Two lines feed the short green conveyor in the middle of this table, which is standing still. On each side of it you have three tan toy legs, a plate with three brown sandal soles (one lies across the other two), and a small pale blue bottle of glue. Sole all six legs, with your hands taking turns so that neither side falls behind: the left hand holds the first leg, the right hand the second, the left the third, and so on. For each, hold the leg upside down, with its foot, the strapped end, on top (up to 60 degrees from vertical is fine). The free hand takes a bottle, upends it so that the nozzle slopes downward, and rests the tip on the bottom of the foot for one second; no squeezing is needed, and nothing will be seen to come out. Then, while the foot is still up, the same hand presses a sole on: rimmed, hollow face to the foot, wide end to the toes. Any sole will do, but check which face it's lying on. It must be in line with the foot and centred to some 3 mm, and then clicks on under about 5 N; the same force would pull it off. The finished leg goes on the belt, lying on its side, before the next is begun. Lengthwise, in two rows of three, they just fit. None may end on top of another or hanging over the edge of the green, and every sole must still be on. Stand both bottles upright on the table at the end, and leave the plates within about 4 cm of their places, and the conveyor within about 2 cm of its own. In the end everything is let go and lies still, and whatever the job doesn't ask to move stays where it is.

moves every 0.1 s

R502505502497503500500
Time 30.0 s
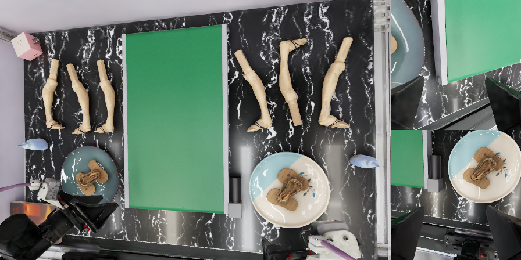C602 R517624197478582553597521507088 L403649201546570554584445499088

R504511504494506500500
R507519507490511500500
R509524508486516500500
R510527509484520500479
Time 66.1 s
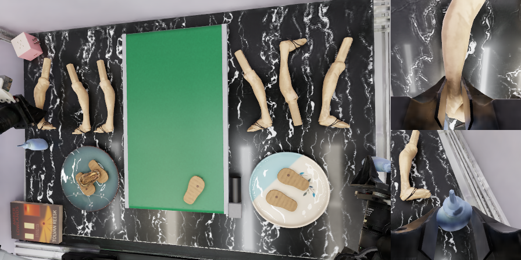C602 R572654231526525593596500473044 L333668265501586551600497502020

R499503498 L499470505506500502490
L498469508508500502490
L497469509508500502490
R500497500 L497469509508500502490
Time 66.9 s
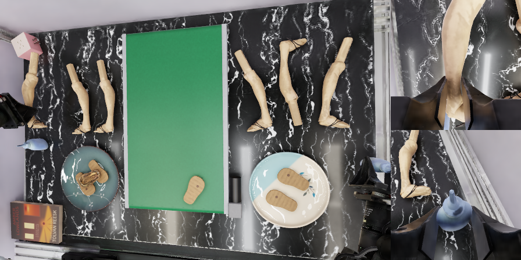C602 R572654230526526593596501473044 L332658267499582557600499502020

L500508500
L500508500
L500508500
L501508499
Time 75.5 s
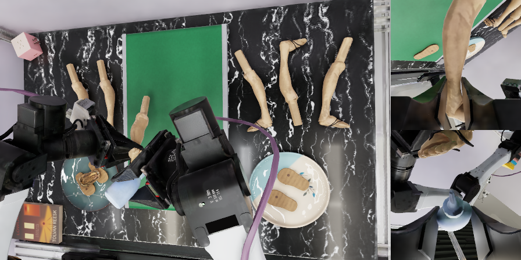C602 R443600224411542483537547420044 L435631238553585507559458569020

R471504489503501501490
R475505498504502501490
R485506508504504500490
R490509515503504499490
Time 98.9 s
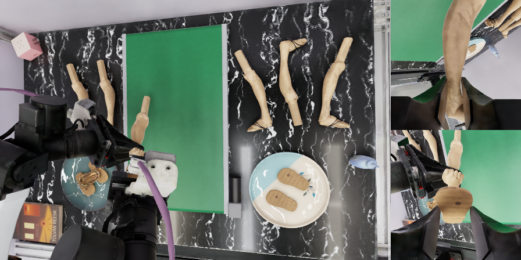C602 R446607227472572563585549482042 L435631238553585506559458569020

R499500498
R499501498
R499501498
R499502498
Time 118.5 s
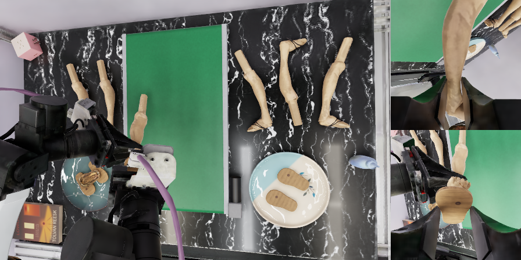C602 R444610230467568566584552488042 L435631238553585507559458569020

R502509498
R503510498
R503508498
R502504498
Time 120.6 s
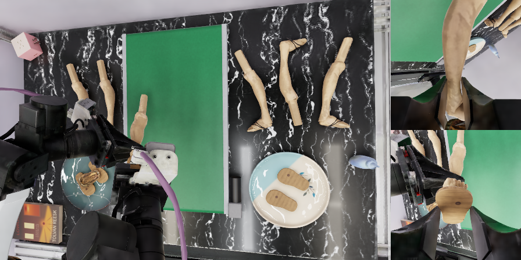C602 R444612230467568565585552488042 L435631238553584507559457569020

R496511509
R496515510
R495517511
R494519513
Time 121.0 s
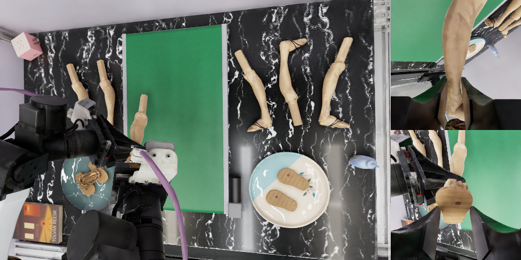C602 R444612231466568565585552489042 L435631238553584507559457569020

R494517513
R494516512
R494513511
R495511509
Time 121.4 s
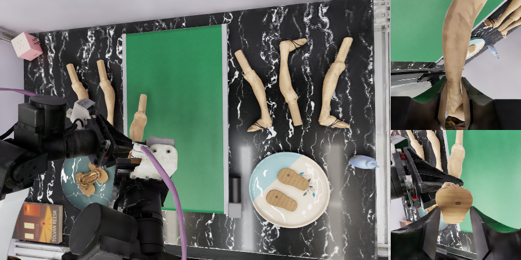C602 R444614232467569564585552489042 L435631238553584507559457569020

R495511508
R495511508
R496510508
R496509506
R498505504 L501499498
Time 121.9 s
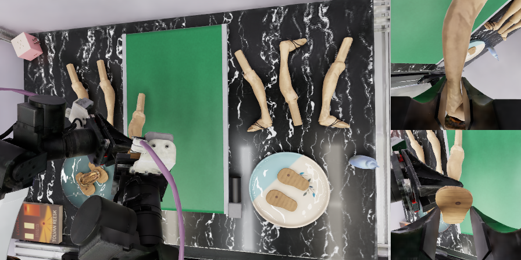C602 R442616233466569564585552489042 L434632239552585508559458569020

R500503502 L504498497
R500503501 L504498496
R501503501 L504498496
R501503501 L504498496
R501502501 L504497496
R501502501 L504497496
R501502501 L504497496
R501502501 L504497496
R501502501 L504497497
R501502501 L504497497
L503497497
R501502501 L503497497
L503497497
L503497498
R500504503 L504497498
R499506505 L504497498
R499506505 L503497499
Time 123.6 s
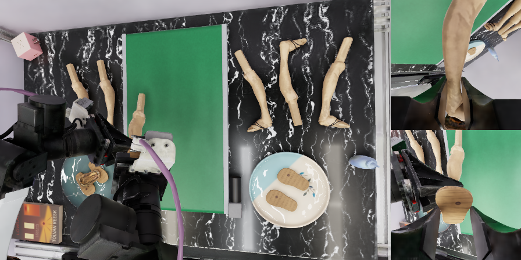C602 R442616234467569564585552489042 L434632239552585508559458569020

R499505504 L503497498
R499506504 L503497498
R499506504 L503497498
R499506504 L503497498
R499506504 L503497498
R499506504 L503497498
R499506504 L503497498
R499506504 L503497498
R499506504 L503497498
R499506504 L503497498
R499506504 L503497498
R499506504 L503497498
R499506504 L503497498
R498508506 L503497498
R497510508 L503497498
R497510508 L503497498
R497510507 L503497498
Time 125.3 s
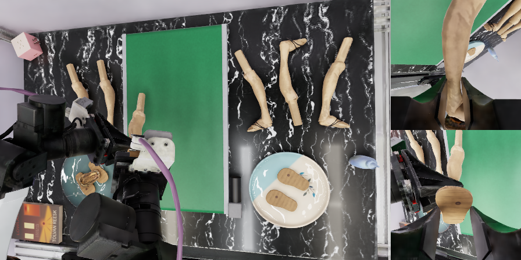C602 R442616234467569564585552489042 L434632239552585508559458569020

R497510507 L504497497
R498510506 L504497497
R498510506 L504497497
R498510506 L504497497
R498510506 L504497497
R498509506 L504497497
R498510506 L504497497
R498510506 L504497497
R498510506 L504497497
R498509506 L504497497
R498509506 L504497497
R500504501 L504497497
R503498495 L504497497
R503498496499500499521 L504497497
R503498496499500499521 L504497497
R503499496499500499521 L504497497
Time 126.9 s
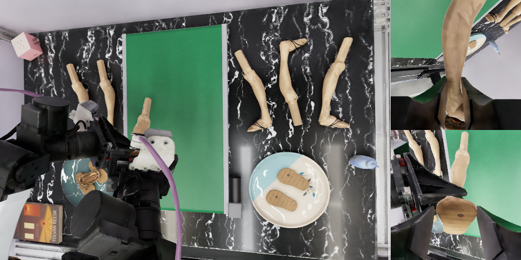C602 R442617234467570563585551488060 L437631236556583503559458568020

R504495495 L494502506502498503490
R503492496 L488503512503496504490
R503492496 L488503512503496504490
R502492496 L488503512503496504490
R506485489 L489503511503496504490
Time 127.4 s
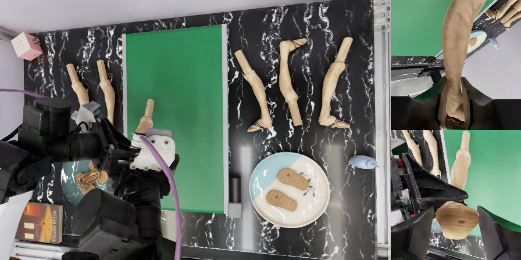C602 R442618234468571563586550488062 L438630235556583503560457568020

R510477481 L490505510502497504490
R523476474500499498500 L491506508502497504490
R536477470499499495500 L492506507501497504490
R537484472498498494500 L493507505501498503490
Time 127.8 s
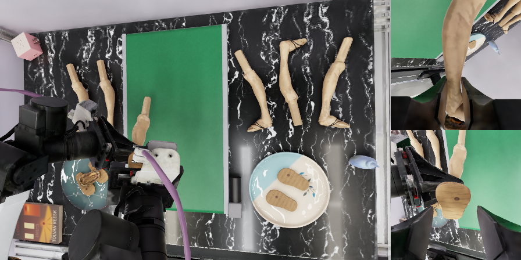C602 R445612230467569564585551489062 L437630236555583505559457568020

R542502473495497490500 L495507506502500504490
R546517477493496488500 L495508508503502504490
R549526477491495486500 L495508510504504505490
R549525476492493487500 L493511513506506507490
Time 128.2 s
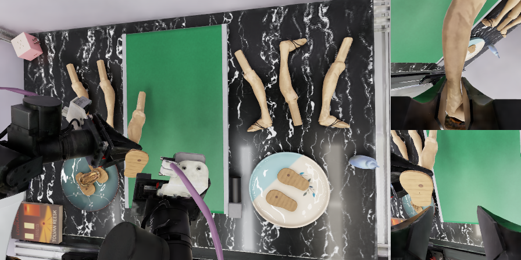C602 R460612225474574562590543487062 L435628239552585511561454565020

R547520476493492488500 L492519514505508509490
R545518476493492489500 L490528513504509511490
R544519477493492489500 L489531514504510513490
R544521477492491489500 L488531514504510513490
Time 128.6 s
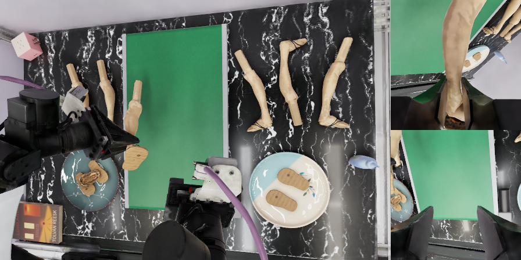C602 R472615222479578559593535488062 L433629243547587515568454557020

R544524476492491488500 L488528515506510513490
R544523476492491489500 L487528515506510514490
R543523477492491489500 L486528514506510514490
R542522477492491489500 L487527516506510514490
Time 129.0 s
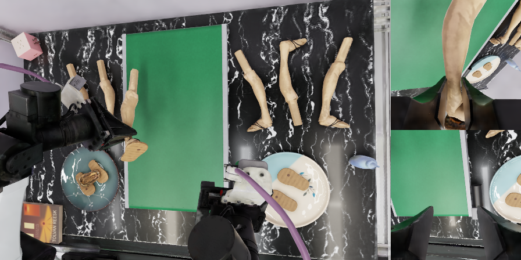C602 R488622218486583554597523490062 L430632249538590521578457545020

R542522478492491489500 L487529515506511514490
R542523477491491489500 L487529516506511514490
R542523477491491490500 L487530515506511515490
R542523477491491490500 L487529517507511515490
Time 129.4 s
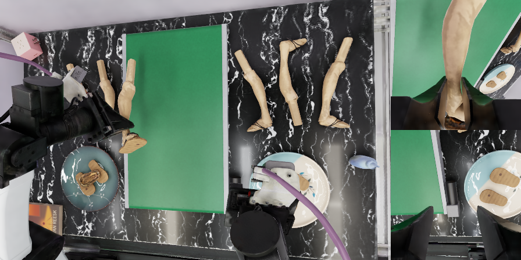C602 R502627215493587549599513492062 L426635254530591527586462533020

R542523476491490490500 L487529518508511515490
R537521478492490491500 L488528517507510514490
R533519479493491492500 L488529522510512515490
R530518480493491494500 L487530526512513517490
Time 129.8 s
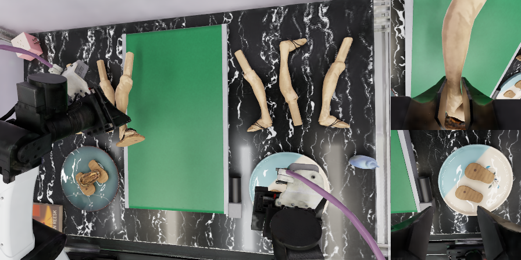C602 R515632212500589545600503495062 L422640258522592532593470522020

R519514483494493496500 L487531529514514518490
R509510487496494498500 L486522532517515518490
R499506490497494500500 L491511527515511513490
R496505491497495501500 L493503526516511511490
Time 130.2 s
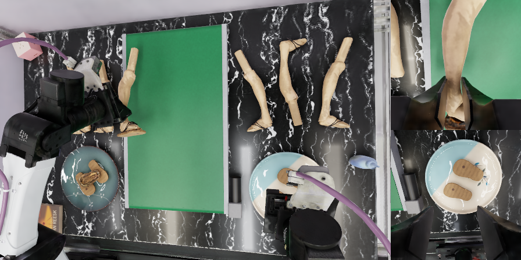C602 R520634210502590543600499497062 L418649263513592536598483510020

R496505492497496501500 L495500524516510510490
R496505492497496501500 L495503521514510510490
R496505492497497501500 L498504520512508508490
R497503494498498501500 L501505518510506506490
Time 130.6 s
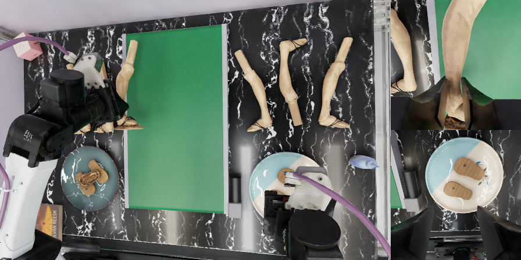C602 R519634209500591542600500500062 L415650267509589544599490500020

R497502496 L502506515508504504490
R498501497 L502508512506503504490
R499501497 L503508511505503503490
R499501498 L503508511505502503490
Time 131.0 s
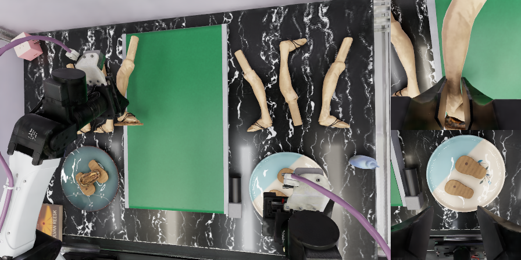C602 R519635208499591542600501501062 L415651270508587548600493496020

L503509509504502502490
L503510507503501502490
L503510504
L503508504
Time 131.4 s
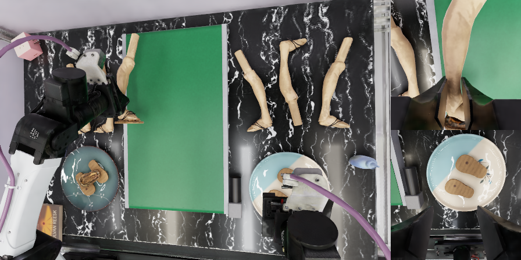C602 R519635208499591541600501501062 L415651272508586550600493495020

L502508503
L503507503
L502507502
L503503502
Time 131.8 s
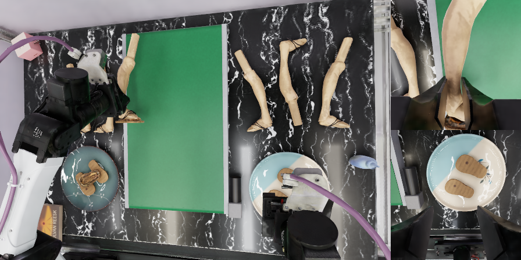C602 R519635208499591541600501501062 L415653272507586551600494495020

L503502501
L504501500
L503502499
L501502499
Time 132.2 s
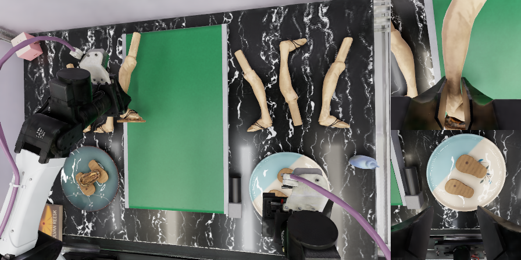C602 R519635208499591541600501501062 L416653273507585552600495494020

hold
L499502499
L499502499
L499502499
L499502499
L499502499
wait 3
L502509500498500501490
L505516500498500502490
L505516500498500502490
L506521502498500503490
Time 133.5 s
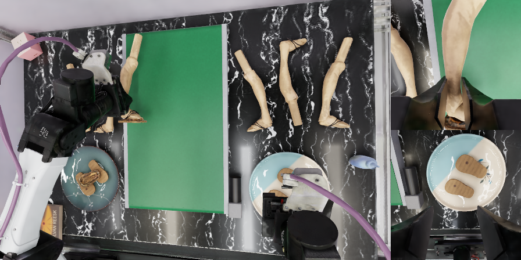C602 R519635208499591541600501501062 L416654272507586551600496494020

L506522503498500503490
L505522504498500502490
L504519506
L504511507
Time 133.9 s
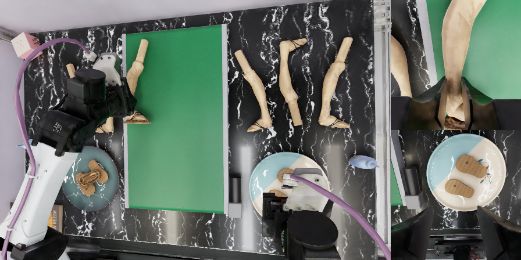C602 R519635208499591541600501501062 L416661272505588547600498494020

L504507508
L504507509
L504510508
L503512507
